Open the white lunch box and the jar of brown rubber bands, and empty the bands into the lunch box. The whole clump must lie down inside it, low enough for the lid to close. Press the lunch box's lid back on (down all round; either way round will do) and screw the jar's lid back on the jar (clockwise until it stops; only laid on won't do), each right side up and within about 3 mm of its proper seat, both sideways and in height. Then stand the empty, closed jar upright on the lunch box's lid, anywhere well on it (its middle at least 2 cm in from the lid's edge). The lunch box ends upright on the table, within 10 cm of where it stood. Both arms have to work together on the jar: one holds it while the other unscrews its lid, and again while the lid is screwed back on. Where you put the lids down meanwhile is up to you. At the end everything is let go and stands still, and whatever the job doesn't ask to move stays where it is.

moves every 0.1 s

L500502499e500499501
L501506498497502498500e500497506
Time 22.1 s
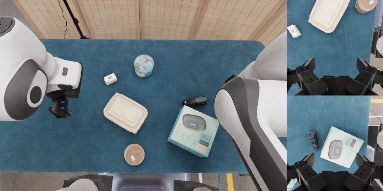C569 R566639294501600498495498400085e558552177 L440641301502600497498497400085e434552186

L503514495495503496500e501495512
L505523492491506493500e502491522
L507534487487508489500e502487532
L508543483483509485500e503484542
L509548480481510482500e502483552
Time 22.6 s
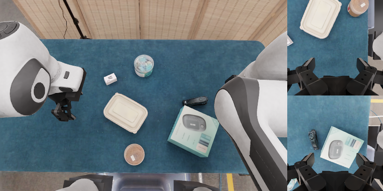C569 R566639294501600498495498400085e558552177 L443649298510599487489488401085e434550193

L511552477480510479500e502483560
L513553475479511476500e500485567
L515553473480510473500e499487572
L517552471481509470500e497491577
L519551471483507468500e495496581
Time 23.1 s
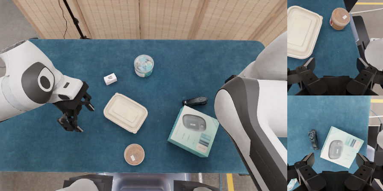C569 R566639294501600498495498400085e558552177 L448667289535586463470473408085e434545213

L520549470485505466500e492501583
L520547471487502465500e490506585
L520544472490499465500e488512585
L520542474493497466500e486518583
L519539476495494467500e484523581
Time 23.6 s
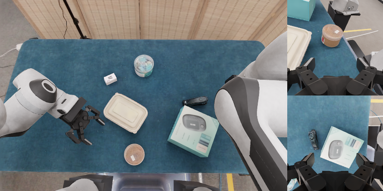C569 R566639294501600498495498400085e558552177 L455682279564561453458477412085e431547239

L518536479497492469500e482527577
L517534481499489471500e481531573
L515532483501488474500e480534568
L513530485502487477500e480536562
L510528487503487480500e481537555
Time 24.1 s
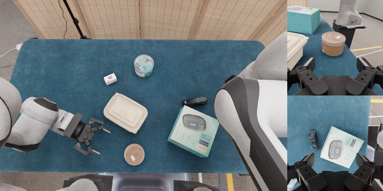C569 R566639294501600498495498400085e558552177 L461694272585538463464490407085e426556260

L509525489504487483500e482536548
L507522491504487486500e483534542
L505519493503489488500e485530535
L504515495503491491500e488526528
L503510498502493493500e491520520
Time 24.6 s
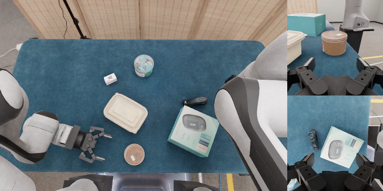C569 R566639294501600498495498400085e558552177 L463701267593528475474498403085e422565272

L502506501501495495500e494514514
L501503503501496496500
L500501504500497497500
L500500503500497497500
L500500503500498497500
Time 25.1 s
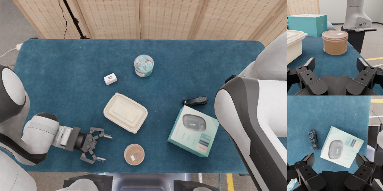C569 R566639294501600498495498400085e558552177 L463702268594526477477500403085e421567274

L500501502500498498500
hold
hold
hold
hold
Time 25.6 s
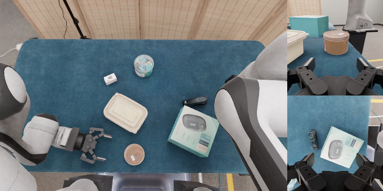C569 R566639294501600498495498400085e558552177 L463702268595524479478500402085e420568275

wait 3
R495502500500498500500 L507500498
R491505500500496500500 L513502497
R477511500500489500500 L531505492
R464518500500483501500 L548509486
R445529499500474501500 L557511481
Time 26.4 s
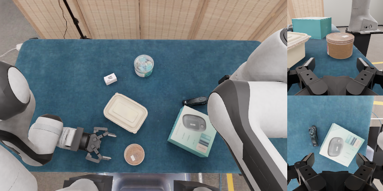C569 R560640294501600498505498400085e559552178 L471702269596522482482501402085e422569277

R433538498500469501500 L557513478499504502500
R424544497500465501500 L548512479500504503500
R421546497500462502500 L538509482500504503500
R422548493500461502500 L527507485500503504500
R423549490499460502500 L520506487500502504500
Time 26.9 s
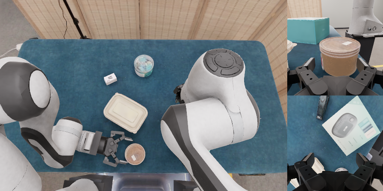C569 R533654294501600500547500412085e563549185 L487704265596521480480501402085e430571280

R427551482499459501500 L512506489500502504500
R429552476499458501500 L507506490500502504500
R435553465499458501500 L503506490500502504500
R440554457499458501500 L501506491500502504500
R447553449499459500500 L501505491501503504460
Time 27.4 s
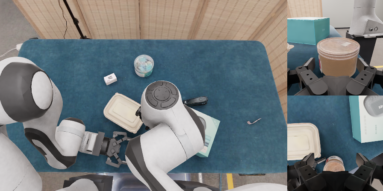C569 R507670284500600501585500447085e561546198 L489704264596521481480500402083e431571280

R452552444499460500500 L501505491501503504460
R462548441499465500500 L502504492500502503460
R470544440499470501500 L501502494500502502460
R480538442499476501500 L500502496500502502460
R486533445499481501500 L499502497500501502460
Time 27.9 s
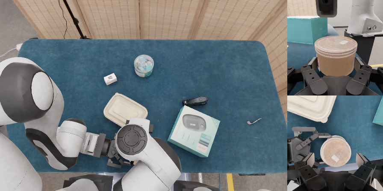C569 R493686263500600500599500484085e557545205 L490705262595522479479500402073e431571280

R492525457500486500500 L499502498
R496518467500490500500 L498502498
R499512481500494501500 L498502498
R501508490500497501500 L498503499
R502506495 L498503499
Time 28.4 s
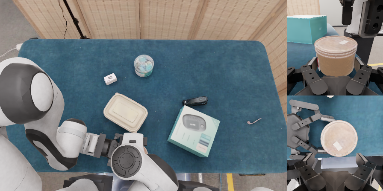C569 R490690254501600500600499494085e555545206 L490705262595523479478500402073e431570279

R502505496 L499502500
R502505496 L499502500
R502505496 L499502500
R502504496 L499502500
R501503496 L499502500
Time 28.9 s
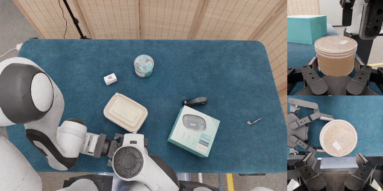C569 R491691253500600500600500495085e555545206 L490705262595523479478501402073e432570279

R500501498 L499502500
L499502500
L499502500
L499502500
L499502500
R502503500 L499502500
R503507499 L499502500
R505516498 L499502500
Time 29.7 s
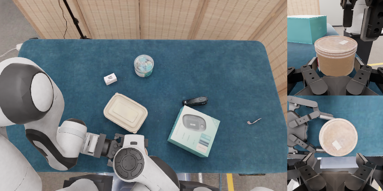C569 R491692252500600500600500495085e554545207 L490705262595524479478501402073e432570279

R506523497 L499502500
R505524498 L499502500
R504523499 L499502500
R502516502 L499502500
R501510503 L499502500
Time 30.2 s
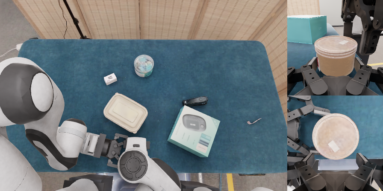C569 R493699251499600500600501496085e549545212 L490705262595524479478501402073e432570279

R500505507 L499502500
R499501512 L499502500
R499499516 L499502500
R498499518 L499502500
R498500515 L499502500
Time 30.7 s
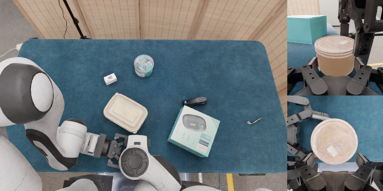C569 R493699254499600500600501495085e548546214 L490705262595524479478501402073e432570279

R498500511 L499502500
R499501508 L499502500
R499501507 L499502500
R499500507499500499460 L499502500
R499500507499500499460 L499502500
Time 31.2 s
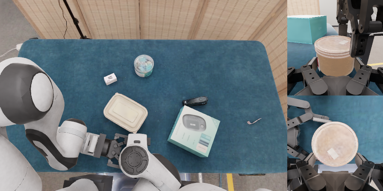C569 R493699255499600500600501496079e548546215 L490705262595524479478501402073e432570279

R499500506499500499460 L499502500
R500501505499501499460 L499502500
R500501505499501499460 L499502500
R500501505499501499460 L499502500
R500501505 L499502500
R500501505 L499502500
R500501505 L499502500
R500501505 L499502500
R500501505 L499502500
R500501505 L499502500
R500501505 L499502500
R500501505 L499502500
R500501505 L499502500
R500501505 L499502500
R500501505 L499502500
R503500505499487499490 L499502500
